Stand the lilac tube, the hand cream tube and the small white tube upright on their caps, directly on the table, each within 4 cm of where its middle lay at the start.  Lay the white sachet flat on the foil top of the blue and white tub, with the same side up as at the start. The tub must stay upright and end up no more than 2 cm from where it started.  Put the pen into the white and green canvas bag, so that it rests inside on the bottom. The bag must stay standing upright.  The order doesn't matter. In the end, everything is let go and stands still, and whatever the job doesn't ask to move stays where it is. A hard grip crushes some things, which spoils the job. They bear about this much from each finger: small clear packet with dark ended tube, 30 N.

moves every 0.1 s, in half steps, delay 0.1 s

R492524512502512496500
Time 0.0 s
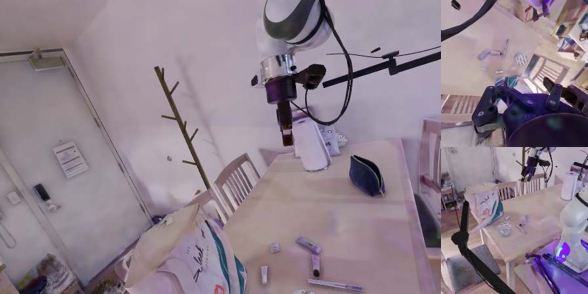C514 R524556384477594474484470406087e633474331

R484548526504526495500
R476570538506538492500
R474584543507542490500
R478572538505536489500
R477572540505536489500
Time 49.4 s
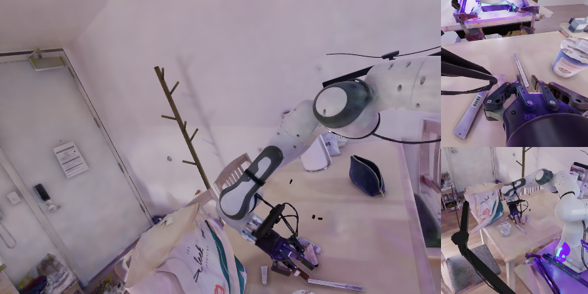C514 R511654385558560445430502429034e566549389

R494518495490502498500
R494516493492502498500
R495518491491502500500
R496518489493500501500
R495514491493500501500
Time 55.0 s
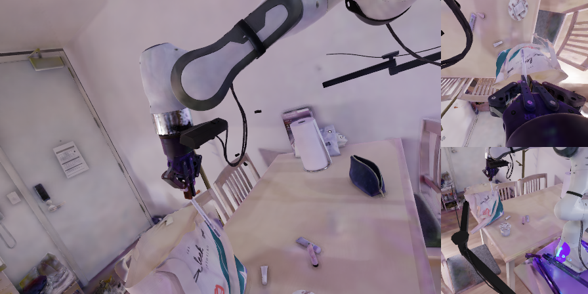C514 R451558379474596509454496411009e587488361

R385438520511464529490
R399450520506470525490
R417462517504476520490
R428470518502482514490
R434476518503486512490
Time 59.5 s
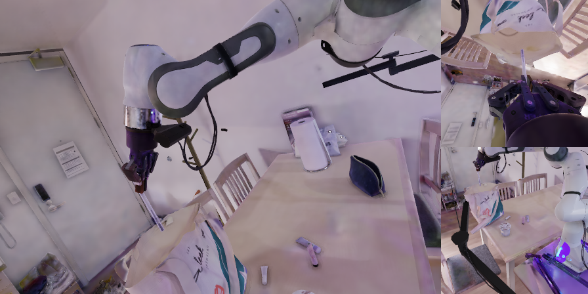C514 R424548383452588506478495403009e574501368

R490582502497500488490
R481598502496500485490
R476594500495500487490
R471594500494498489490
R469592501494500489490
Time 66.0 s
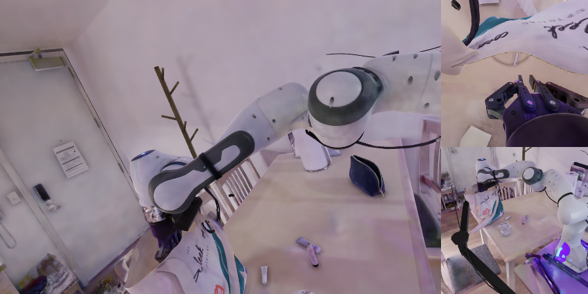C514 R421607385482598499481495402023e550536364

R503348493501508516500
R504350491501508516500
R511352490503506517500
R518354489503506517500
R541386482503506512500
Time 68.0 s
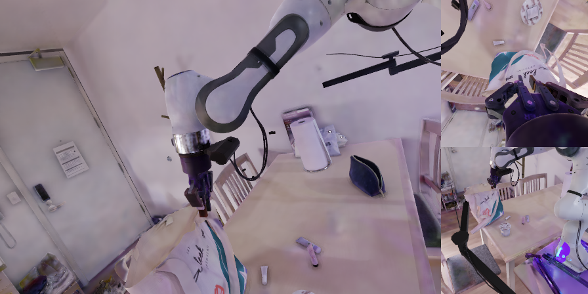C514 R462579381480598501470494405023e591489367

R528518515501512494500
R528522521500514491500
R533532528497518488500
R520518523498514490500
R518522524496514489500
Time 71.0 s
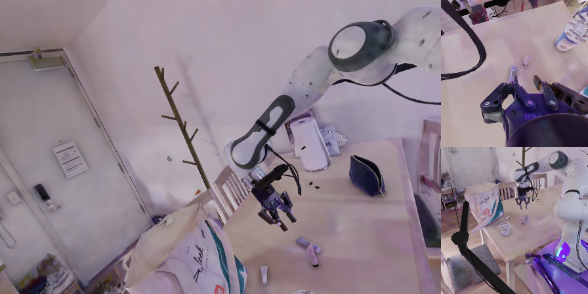C514 R513635417530585457419499442046e585522395

R498552539484522491500
R494548537486520492500
R490544533490516493500
R486536526492514494500
R483530523494512495500
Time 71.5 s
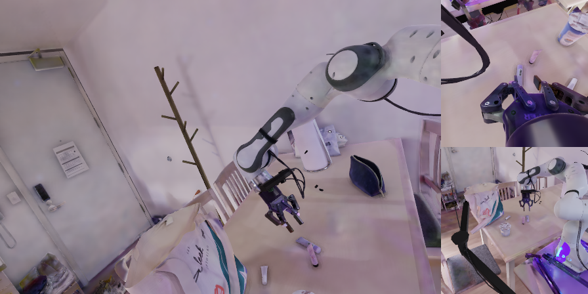C514 R518643423529579447413499451046e585532399

R482526520494510495500
R480522519495508496500
R481522518497508497500
R482522516497508497500
R484522515497508497500
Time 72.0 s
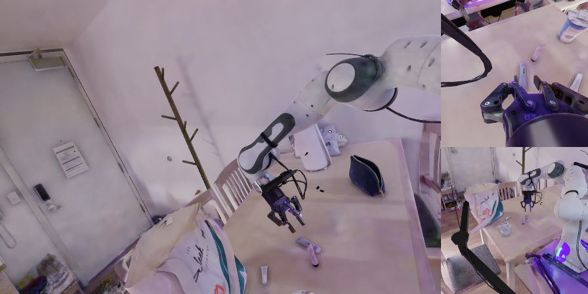C514 R519646425528576442411499455046e584539400

R483520514497506497500
R482516511
R478514510
R477512507
R478510505
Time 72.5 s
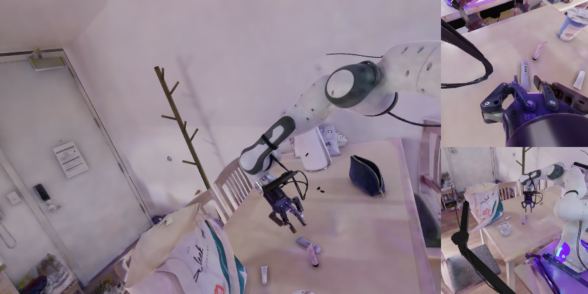C514 R520647426528575440410499457046e583542400

R478508505
R480508506
R481508507
R484504510
R490500513
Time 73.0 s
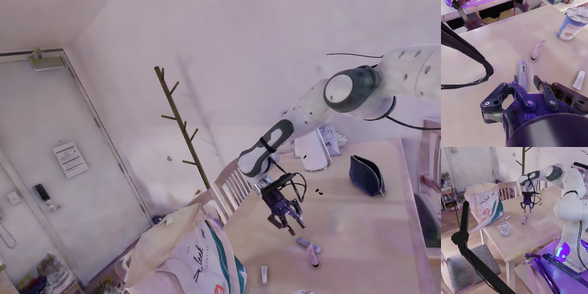C514 R518649425529575440410500456046e582544400

R496496514
R499494511
R502496505
hold
R502500496
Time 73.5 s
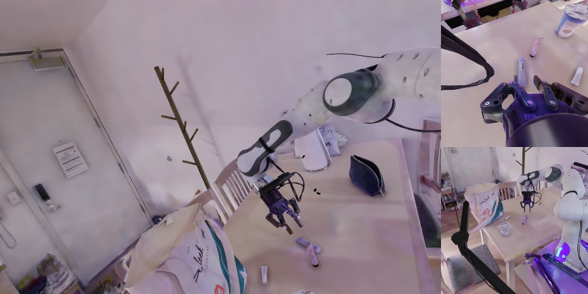C514 R517648428528575441409500458046e581546399

R502500496
R502500496
R502500496
R502500496
R502500496
R502500496
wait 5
R507506490493500497500
R513514477484500493500
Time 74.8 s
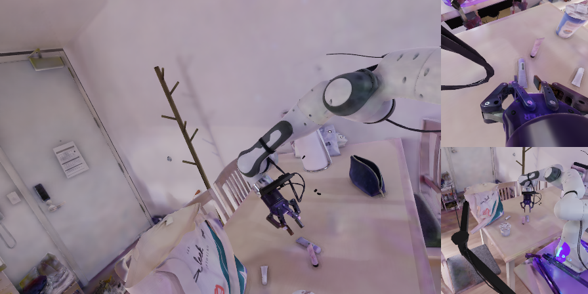C514 R518649427528575440409500458046e580547399

R517522468478500490500
R512532468476500491500
R506538472477500492500
R502538477481500494500
R496530485486500498500
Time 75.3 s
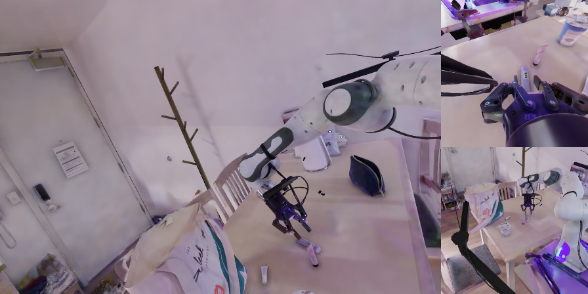C514 R522652420534564431409502458046e579553399

R495528491491498500500
R497524497493498501500
R499522497
R499520497
R499522497
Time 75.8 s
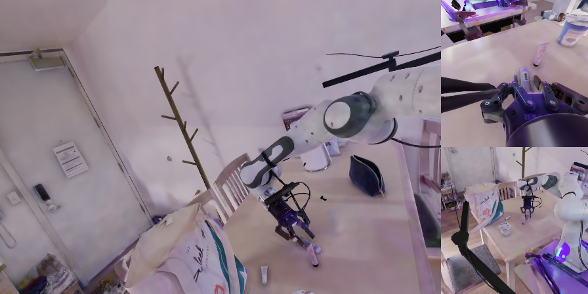C514 R522656417534561428409502458046e577560398

R501522498
R498520499
R497520501
R499518502
R498516504
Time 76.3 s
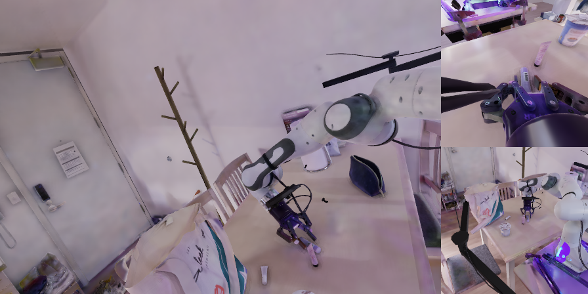C514 R523657416535560427409502458046e577561398

R496516505e485514489
R498514505e485512489
R497514507
R496510509503496503500
R494506508
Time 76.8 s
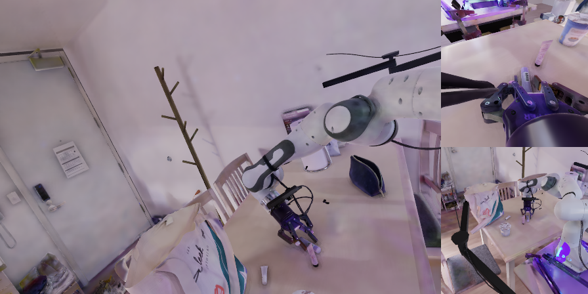C514 R523659416534559427409501458046e577561397

R495504506
R496502505
hold
hold
R503502499
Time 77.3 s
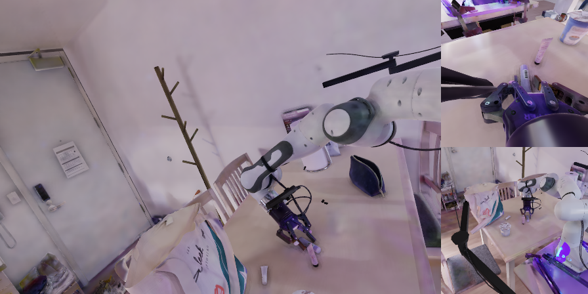C514 R522659417535561429410501457046e575562396

R503502497
R502502496
R502502496
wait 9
R498500499
R498502499
R498502499497500501460
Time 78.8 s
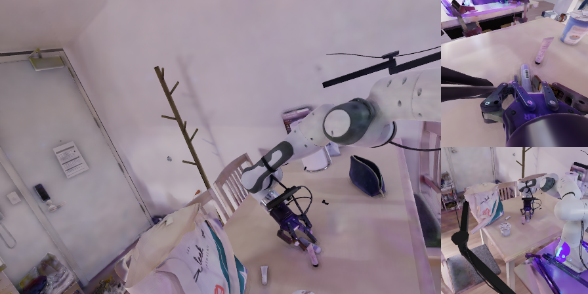C514 R523659417535560428410500457046e575562396

R500502500498500499460
R500502500500500500460
R500504500500500500467
R501504498500500500476
R500504500500500500477
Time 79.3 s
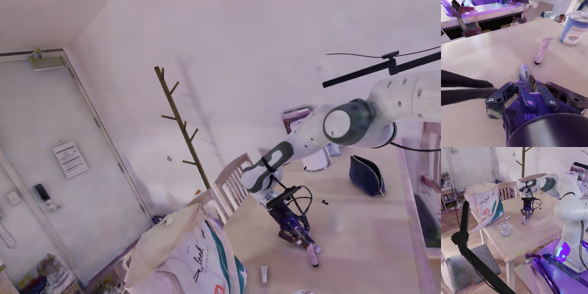C514 R522659417534560428410500457023e575563396

R502504501500500500477
R502504501500500500477
R502504501
R502504501
R502504501
hold
R491482516504500502490
R481458531507500503490
R459430552518506508490
R440404565528510511490
R424394566536514512490
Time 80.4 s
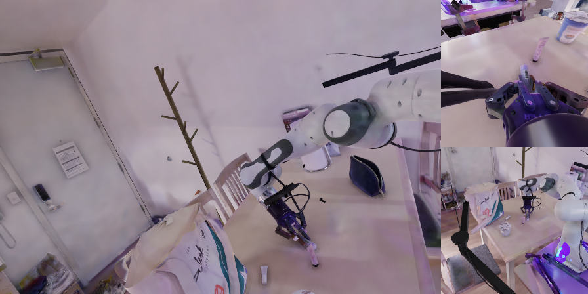C514 R518655422529565430408498460023e575560396

R416392563543520513490
R424404547546522510490
R438416531545524507490
R463432514546526506490
R482444501545526503490
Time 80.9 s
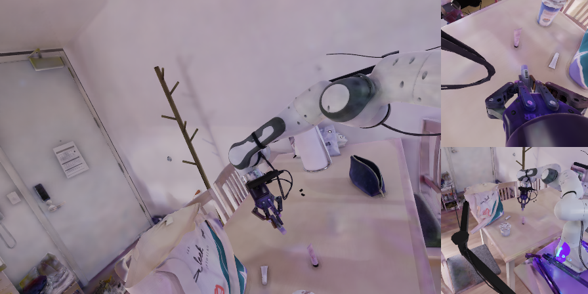C514 R499641435512585449404496473023e578543396

R508454488546528501490
R525460479547528499490
R543468473547526497490
R555472470551526495490
R566478466552528493490
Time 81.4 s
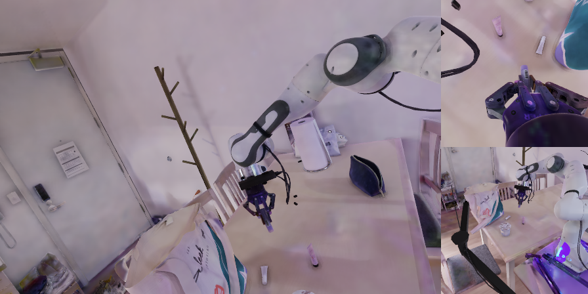C514 R494637436498596471401495490023e584522393

R573480465554528492490
R580482464554528492490
R582482465555528490490
R583482463553530489490
R580482460552530491490
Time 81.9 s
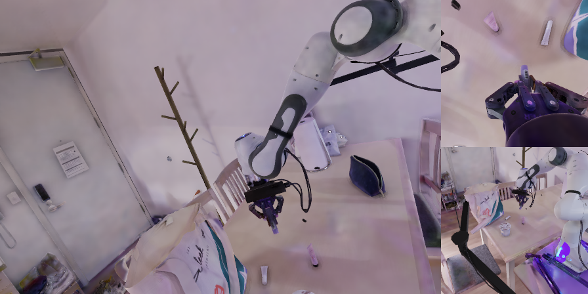C514 R500639433499600501400499507023e585507383

R578482459552530491490
R576482460551530490490
R574486459550530492490
R569488459548528491490
R567496460548528491490
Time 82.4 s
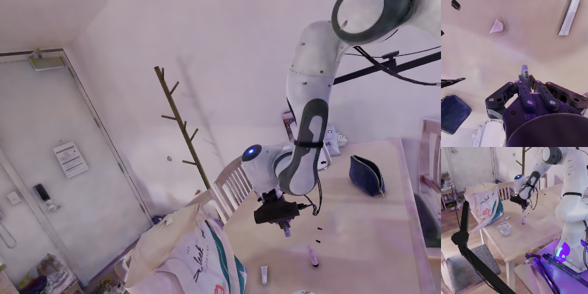C514 R510641427510594531403502524023e578499370

R566502462546528490490
R561512466541526488490
R554516474535522490490
R543520482527518493490
R535516492520512494490
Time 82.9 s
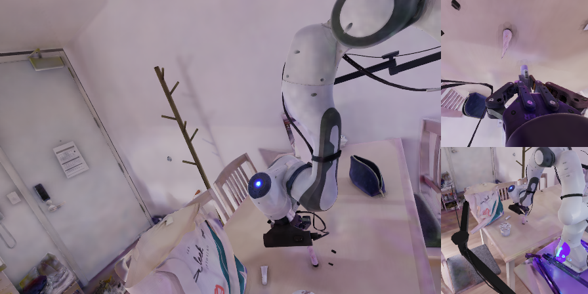C514 R517646421522584550408501539023e571500361

R529514498515508496490
R521510503512504499490
R515508505509502500490
R514508504507502499490
R512508503507502499490
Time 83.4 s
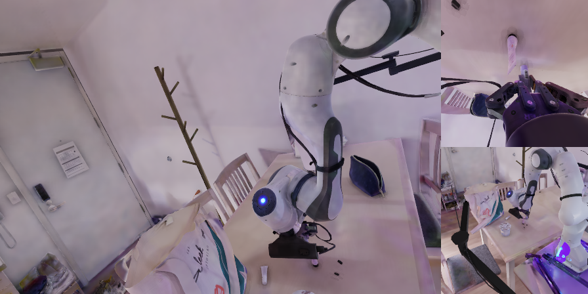C514 R520651420526581553410501543023e567502360

R510508502507500499490
R508508502507500499490
R508502502506500501490
R508502502
R511502501
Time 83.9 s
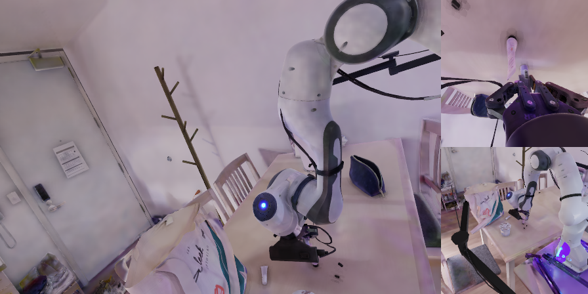C514 R520652421526580554410501543023e566504360

R511502501
R511502501
R511502501
R510502498
R511502496
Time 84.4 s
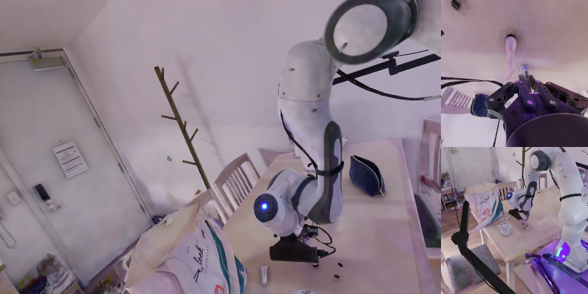C514 R520652421526579555410499543023e566504360

R510502493
R509502495
R509502495
R509502495
R509502495
R505502498
R500502500
R500502500498500499535
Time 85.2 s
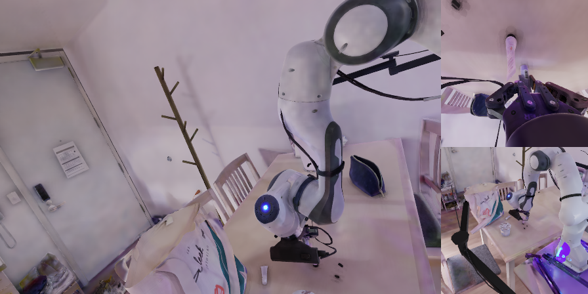C514 R520652421526579556410499543023e565504360

R500502500498500499535
R500502500498500499535
R498500499498500499527
R493494501497500501517
R493492501499500502508
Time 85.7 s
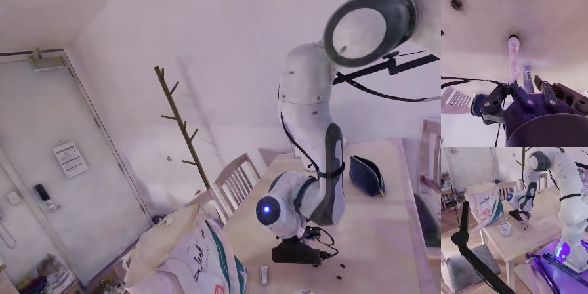C514 R521653421527579556410500543058e565505360

R493492501
R496494500
R498494499
R499496497
R502496496
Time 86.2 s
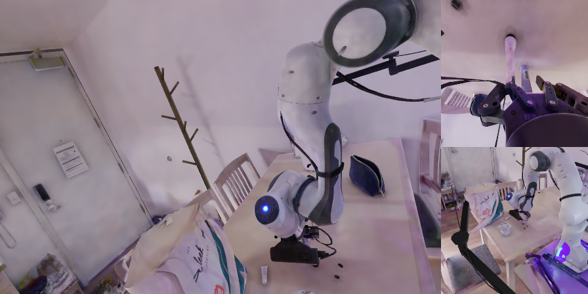C514 R520653422526579556410499543057e565504360

R502496496
R502498496
R495476482496500500500
R486456467493500501500
R471440454479500508500
R461430445468500512500
R461442451459498517500
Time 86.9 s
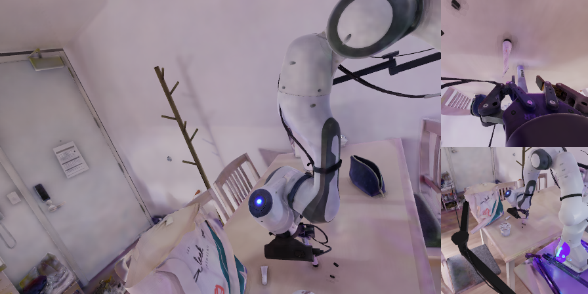C514 R514647417523584549410499544057e569501360

R464460459456498519500
R468484468453498520500
R469502472451498520500
R467512476451498520500
R460516477451498520500
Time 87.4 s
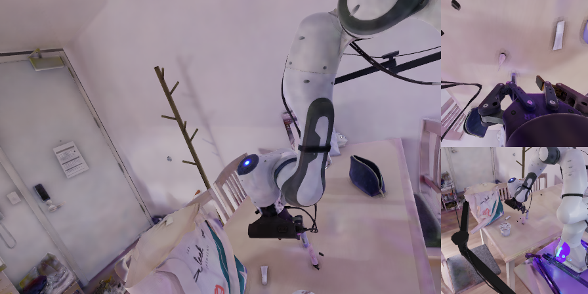C514 R506641411510597522410500543057e578496365

R452520480452496522500
R444524483451496521500
R437530489451494521500
R433532493449492521500
R431534497448490518482
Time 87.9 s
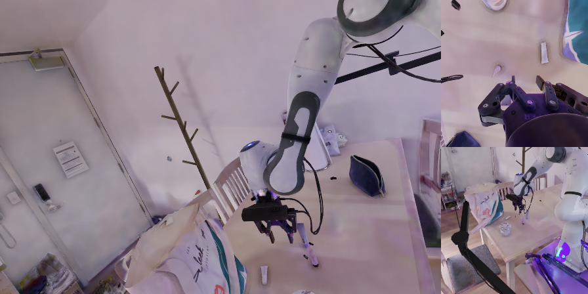C514 R498641409495600493408498540057e584501377

R428534500446488517482
R424534503444486516485
R426534504447484515495
R440530501457488511500
R445530499461488509500
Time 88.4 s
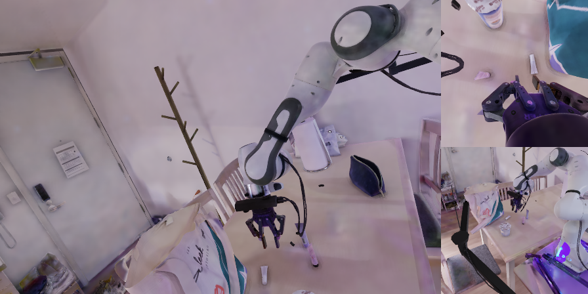C514 R488643411486593465405498532039e586515391

R452528495464488508500
R456524495464488506500
R465520495470492504500
R470522497473494501500
R476522495475492502500
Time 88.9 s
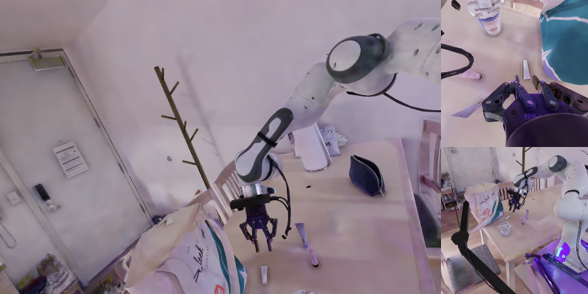C514 R482645411485585449403498525039e584529397

R476522495473492501500
R474522495474490499500
R474524495474490499500
R478524495481494498500
R484524493486498498500
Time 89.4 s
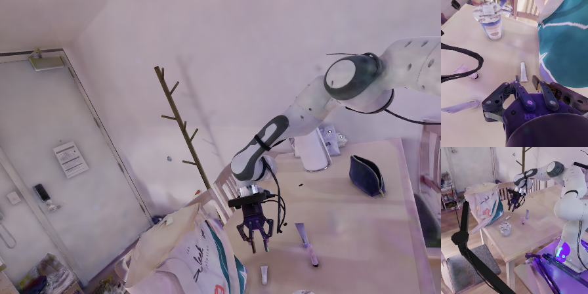C514 R479646412486578439402498520039e582538399

R493520492491500496500
R498516490494500495500
R501514489494500495500
R502512490494498493500
R502514492496500494500
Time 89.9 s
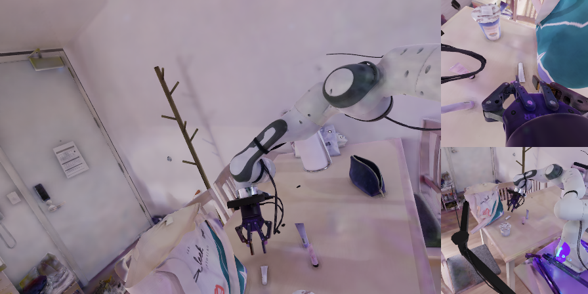C514 R478647411486576436402498519039e580543399

R500512496
R501510498
R504504502
R505500504
R505498504
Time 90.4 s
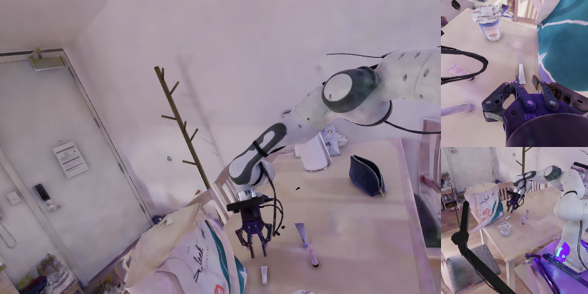C514 R477648411487575435402499519039e579545398

R504498502
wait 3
R503498499
R504498500
R504498500
R500506485490498502500
R499516469479496503500
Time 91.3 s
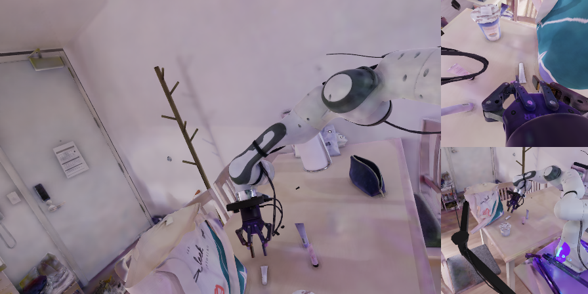C514 R478648411487575435402500520039e578546398

R494526460473496505500
R487538461472498509500
R483544466475498511500
R482542472477498512500
R482532481483500512500
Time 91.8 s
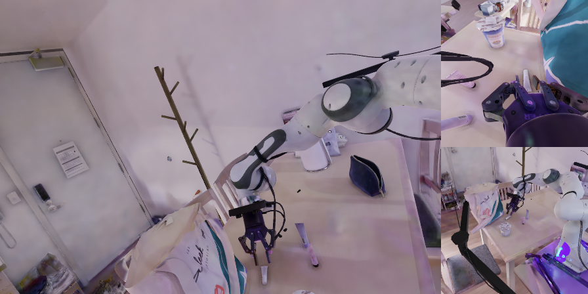C514 R479653403490566426402504517039e577552398

R480526486486500511500
R482522492491500511500
R482518492491500511500
R484516493491500511500
R485518493493500510500
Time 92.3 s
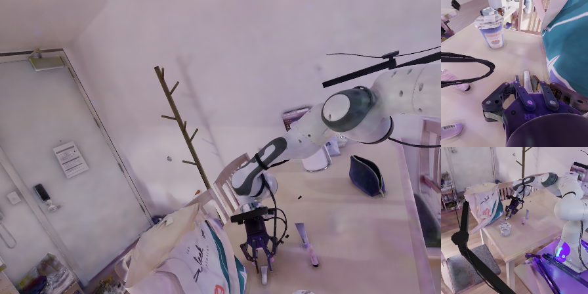C514 R478656400489563423402504517039e575557397

R485520493493502510500
R487518494493502510500
R486516496493502510500
R485512500495502511500e494522495
R485510500496502509500e494520495
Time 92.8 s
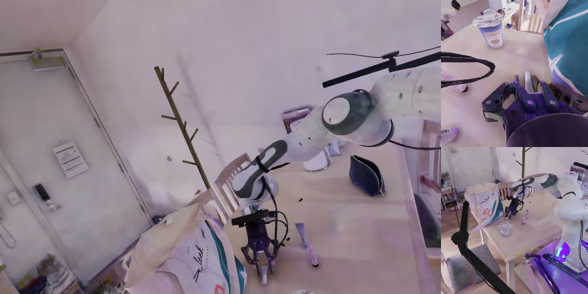C514 R478658399489562422402504517039e575559396

R488510503498500510500
R490512502498500508500
R492512503499500506500
R495510502
R497506503
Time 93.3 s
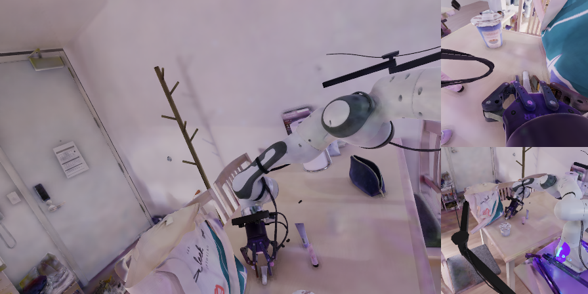C514 R476659399487561421401501517039e574560396

R497502501
hold
hold
hold
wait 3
R500498500500500500461
